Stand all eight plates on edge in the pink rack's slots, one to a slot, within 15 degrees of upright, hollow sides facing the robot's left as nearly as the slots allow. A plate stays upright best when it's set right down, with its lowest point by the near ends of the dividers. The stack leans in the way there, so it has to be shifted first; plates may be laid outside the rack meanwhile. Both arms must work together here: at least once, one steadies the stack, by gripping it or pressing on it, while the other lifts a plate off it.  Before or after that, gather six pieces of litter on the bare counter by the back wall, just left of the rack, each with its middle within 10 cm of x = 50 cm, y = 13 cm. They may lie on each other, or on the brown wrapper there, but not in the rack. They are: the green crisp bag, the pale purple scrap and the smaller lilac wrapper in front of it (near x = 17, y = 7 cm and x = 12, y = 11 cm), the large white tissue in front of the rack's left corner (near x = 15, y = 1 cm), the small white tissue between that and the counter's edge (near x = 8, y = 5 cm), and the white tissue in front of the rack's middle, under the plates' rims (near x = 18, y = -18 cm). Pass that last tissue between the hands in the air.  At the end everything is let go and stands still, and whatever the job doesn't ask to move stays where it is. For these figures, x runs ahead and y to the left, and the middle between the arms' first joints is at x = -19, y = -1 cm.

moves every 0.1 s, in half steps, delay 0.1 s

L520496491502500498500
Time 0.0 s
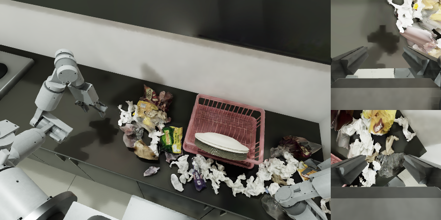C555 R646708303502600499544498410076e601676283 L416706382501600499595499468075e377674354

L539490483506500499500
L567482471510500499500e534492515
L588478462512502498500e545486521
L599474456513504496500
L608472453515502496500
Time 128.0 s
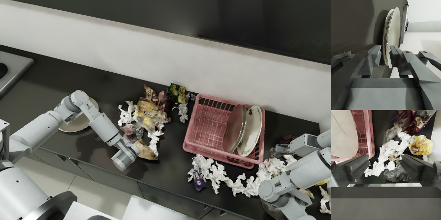C555 R622695324505599515595500469067e586671287 L402735384427539555468408523020e415656367

L493498507498502500500
L488498514
L493498509498500500480
L498498502500500500480
L500500500500500500490
hold
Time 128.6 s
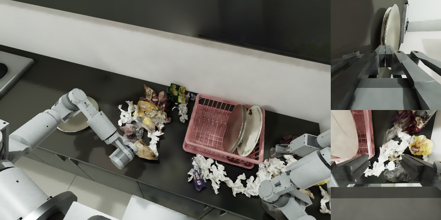C555 R622695324505599515595500469067e586671287 L400735386427540556469408525001e413655368

hold
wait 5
L505476497
L509452493
L539436498499502492499
L565430497496502483499
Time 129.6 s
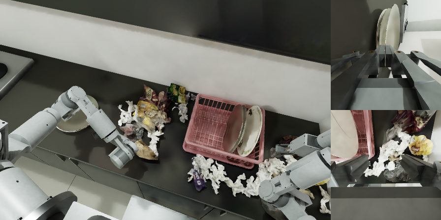C555 R622695324505599515595500469067e586671287 L402728385428541556468409525001e414651370

L591420497495502477499
L609412498496504471499
L617410499494504469499
L618412497494504471499
L620414495494504471499e538442506
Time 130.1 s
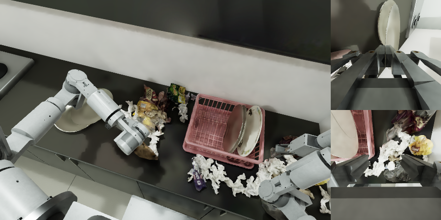C555 R622695324505599515595500469067e586671287 L429706384442560555447421530001e420635375

L622416494494504469499e536442501
L622418494495504467499
L623420492495504467499
L627422488493504467499
L628426484493504467499
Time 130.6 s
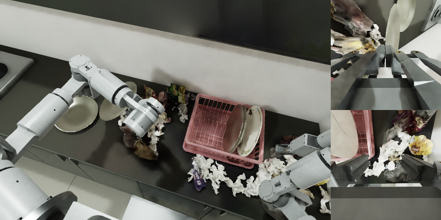C555 R622695324505599515595500469067e586671287 L462685382465578552427442536001e431619374

L630432483495504465499
L632436481495504465499
L635442477493504465499e541476480
L635448473493504465499e539486479
L638456470493506465499
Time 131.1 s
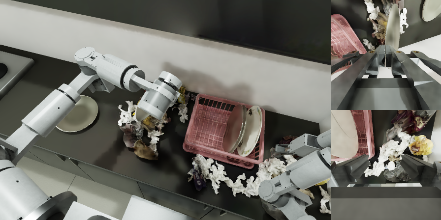C555 R622695324505599515595500469067e586671287 L498668376494588547413472541001e441608370

L638460468493506463499
L638466466494504461499
L639470464491504462499
L639478460491506462499
L639482460493504463499
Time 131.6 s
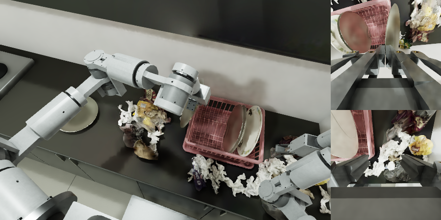C555 R622695324505599515595500469067e586671287 L536658367528587540411507546001e450607365

L623498463494504469499
L606510467496504473499e528540478
L576532475496502483499
L553552482499502492499
L534552489
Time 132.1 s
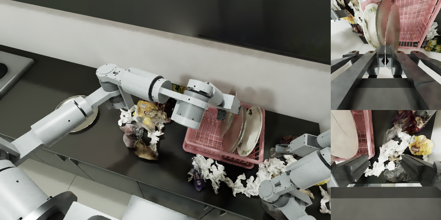C555 R622695324505599515595500469067e586671287 L565661359550579536417531547001e457615359

L521544493
L510524497
L502506498e500494502
Le497490504
hold
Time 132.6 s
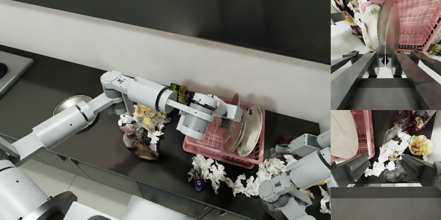C555 R622695324505599515595500469067e586671287 L569669357550579535417532547001e459619357

hold
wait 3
L500518502
L502536502498502498499
L500544502
L497542504
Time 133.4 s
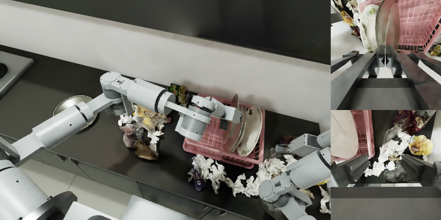C555 R622695324505599515595500469067e586671287 L569673357551578535418533547001e458622357

L498540502
L496540499
L496532501e493504503
L496524501e495498505
L498518502
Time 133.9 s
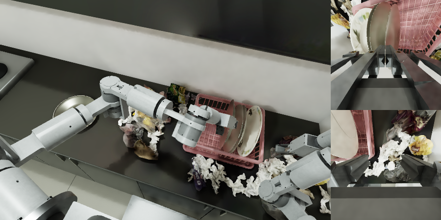C555 R622695324505599515595500469067e586671287 L568683358551579535418532547001e456627358

L498518502
L498512500
hold
hold
hold
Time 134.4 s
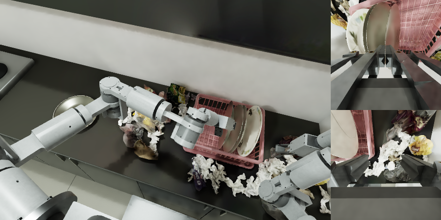C555 R622695324505599515595500469067e586671287 L568686358551579535418532547001e455628358

L500498502500500500514
L500500502500500500514
L500500500500500500512
hold
hold
hold
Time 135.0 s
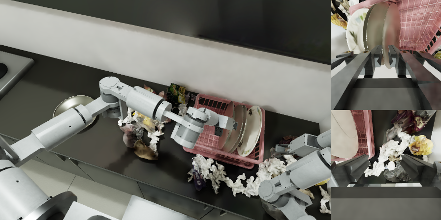C555 R622695324505599515595500469067e586671287 L568686358551579535418532547014e455627359

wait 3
L487480490
L474460482
L452458485501498506500
L435462490503498510500
L401486512507498523505
L372512534509496538500
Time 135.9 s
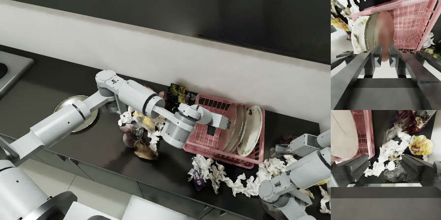C555 R622695324505599515595500469067e586671287 L555678355546581536416526547014e452623362

L361520538508494542507
L359522536508494540500
L357528536508496540500
L357530536508496542500
L360534532508494542500
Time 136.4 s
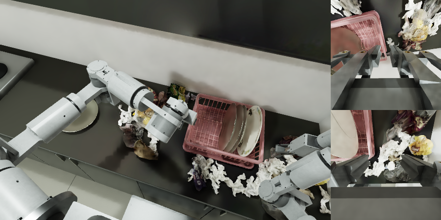C555 R622695324505599515595500469067e586671287 L517683365511589545411489544020e446618367

L360538530508494542500
L361544526508496540500
L361548524506496539500e468550510
L361552522506496539500e467560507
L364558520509496538500
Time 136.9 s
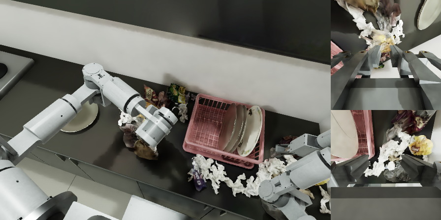C555 R622695324505599515595500469067e586671287 L479695372475583551420453538020e439625369

L364560518509496538500
L364562515507494537500
L366566515507494537500
L369568513507496537500
L369570511507496537500
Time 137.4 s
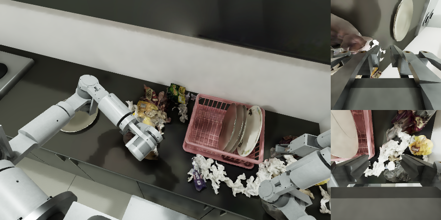C555 R622695324505599515595500469067e586671287 L442712377447565555441425531020e429640370

L369572509507496535500
L379568511505496533500
L385564511506496531500
L411550515505498521500
L433538518502498512500
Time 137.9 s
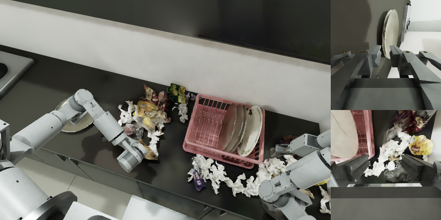C555 R622695324505599515595500469067e586671287 L410730381428542556466409524020e420655366

L455524520
L471514516e471506504
L482508514
L484508510
L493504507
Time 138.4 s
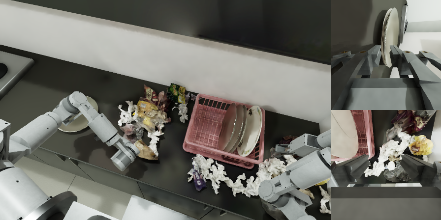C555 R622695324505599515595500469067e586671287 L401735385426538556469408523020e413658366

hold
hold
hold
L493504505498502500500
L488506510496502497500
L493504505498500498479
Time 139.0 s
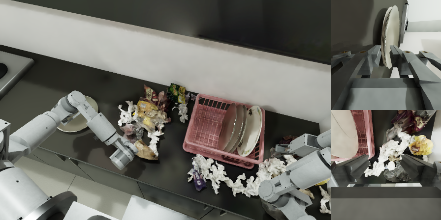C555 R622695324505599515595500469067e586671287 L399736387427539556469408524020e412657367

L498500502500500500479
L500500500500500500490
hold
hold
hold
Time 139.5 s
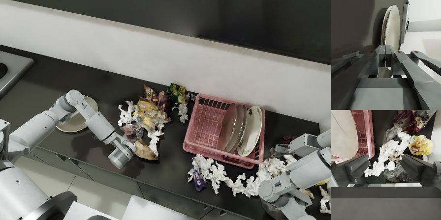C555 R622695324505599515595500469067e586671287 L398736387427540555469408525001e411656368

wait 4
L505476497
L509452495
L537438495497502492499
L563432497496502485499
L589420499495502477499
L607412498494504473499
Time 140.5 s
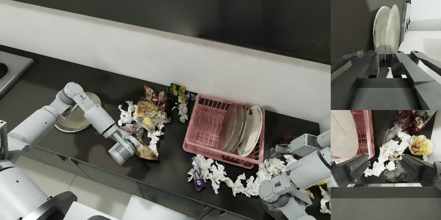C555 R622695324505599515595500469067e586671287 L408722386431547555461412527001e412648371

L613410498494504471499
L616412497494504471499
L618414495494504469499
L618416495494504469499
L620418493492504469499
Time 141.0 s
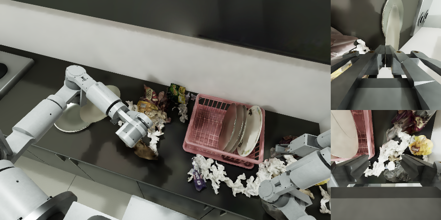C555 R622695324505599515595500469067e586671287 L439699384449567554438428532001e421631375

L623420490492504469499
L623422488495504467499
L625426486495504467499
L628430482493504467499
L630434481493504465499
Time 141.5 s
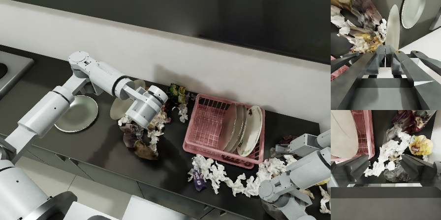C555 R622695324505599515595500469067e586671287 L473678381474583550421453538001e432615374

L633442477493506465499e539478483
L633448473493506465499e539486481
L636456469491504462499
L638458468491504462499
L637466463491506462499
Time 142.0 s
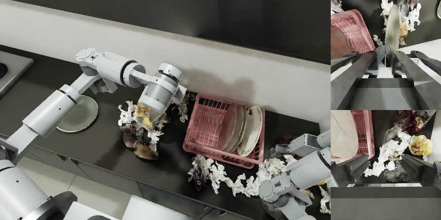C555 R622695324505599515595500469067e586671287 L509664374506590544411485544001e442609370

L637470463494506461499
L637476459493504463499
L636482457491504462499
L621498461493504467499e529538478
L604512467496504475499e528542478
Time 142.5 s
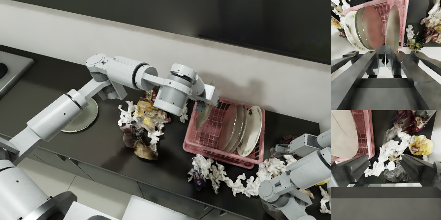C555 R622695324505599515595500469067e586671287 L546657364540584537414521546001e450611365

L574534475496504485499
L553552483499502492499
L534552489
L522544491
L509524495
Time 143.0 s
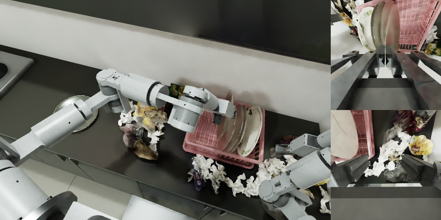C555 R622695324505599515595500469067e586671287 L562668359549580534417531547001e455621360

L502506498
L500500500
hold
L501516504500502500499
L505534507498502498499
L501540506
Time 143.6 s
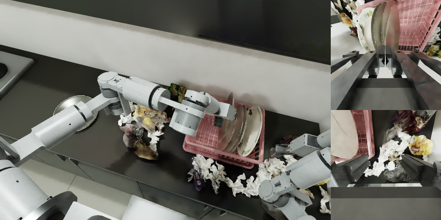C555 R622695324505599515595500469067e586671287 L564671359550580533418532547001e455623359

L497540504
L496538501
L496538501
L498530502
L498522500
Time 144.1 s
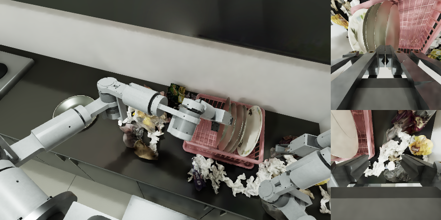C555 R622695324505599515595500469067e586671287 L563682360550580533418532547001e453630360

L496520499e491502507
L496520501e491500507
L498510502
hold
hold
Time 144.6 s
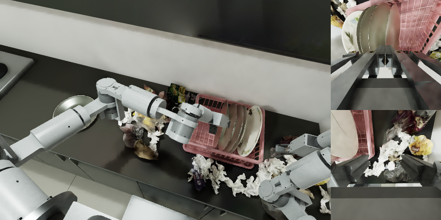C555 R622695324505599515595500469067e586671287 L562686360550580533418532547001e451631360

hold
L500500500500502500514
L500500500500502500514
L500500500500500500512
hold
hold
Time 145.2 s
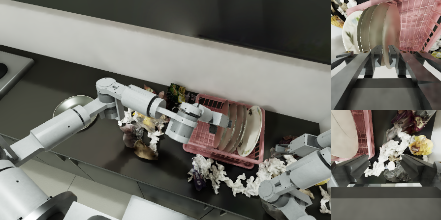C555 R622695324505599515595500469067e586671287 L562686360551580533418533547014e451631361

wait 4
L487480492
L474460482
L456456485501500504500
L439460491503500510500
L403486514506498525500
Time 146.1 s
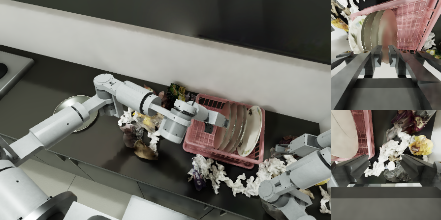C555 R622695324505599515595500469067e586671287 L555679357549581533417530548014e449628363

L374512534509496536500
L363522539510494540508
L363524539510494542508
L361528536508496542506
L362532534508496540500
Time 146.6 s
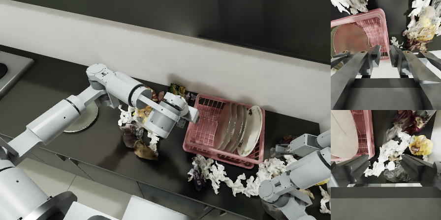C555 R622695324505599515595500469067e586671287 L521682365517589542411496545020e445622367

L362538534510496540500
L362540532510496542500
L362544528508496540500
L363550524508496540500e469550506
L365556523508494540500e467560501
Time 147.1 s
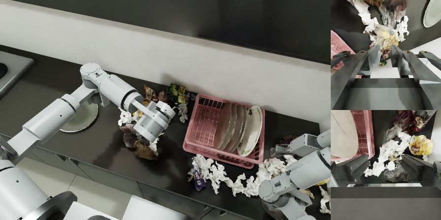C555 R622695324505599515595500469067e586671287 L483693374482585550418459540020e437626370

L368560519509496538500
L368562519509496538500
L368564517509496538500
L368566515507496537500
L369570513507496537500
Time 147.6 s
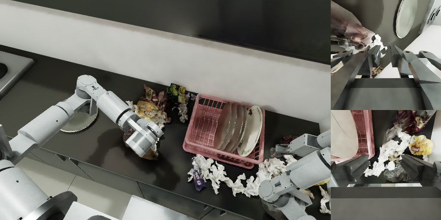C555 R622695324505599515595500469067e586671287 L447709379452568555437429533020e428641370

L373572512509496536500
L373574510507496535500
L381568511505496533500
L389564512506496529500
L415550518505498519500
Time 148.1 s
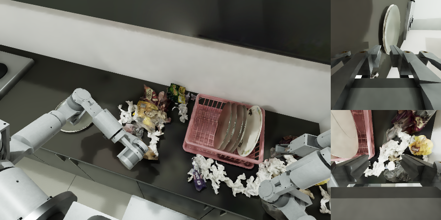C555 R622695324505599515595500469067e586671287 L414728383431545556463411525020e418655367

L434536521502500512500
L457522520
L473514516
L482510514
L486508510
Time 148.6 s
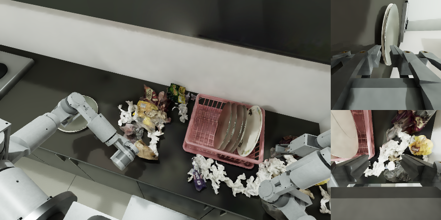C555 R622695324505599515595500469067e586671287 L400736388427538557470408523021e411659366

L493504505
hold
hold
hold
L492504499500498500500
L486506496
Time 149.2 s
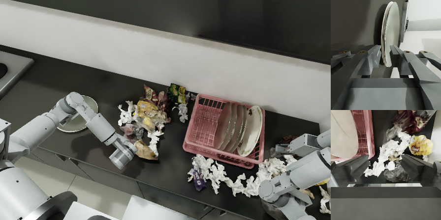C555 R622695324505599515595500469067e586671287 L399737389427538557470408523021e410659366

L490504497498498500479
L498502500498498500479
L500500500500500500489
hold
hold
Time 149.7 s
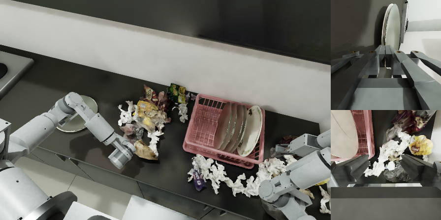C555 R622695324505599515595500469067e586671287 L397737388426538556470408524001e409659366

hold
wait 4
L505476497
L509454495
L535438497499502492499
L559430497496502485499
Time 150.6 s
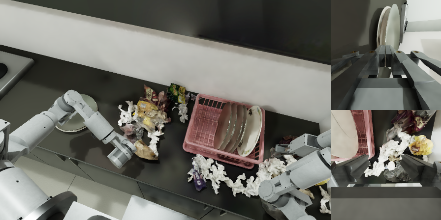C555 R622695324505599515595500469067e586671287 L400730387428541556467409524001e410654369

L585420498495502479499
L603412499494504473499
L609410500494504471499
L611410498494504469499
L614412496494504469499
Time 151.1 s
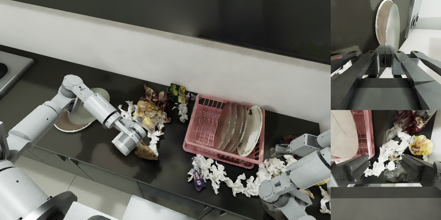C555 R622695324505599515595500469067e586671287 L424709386440558555448420529001e415641374

L614412494494504469499
L618414493494506469499
L621416491495506467499
L621422487493504467499
L621424487493506467499
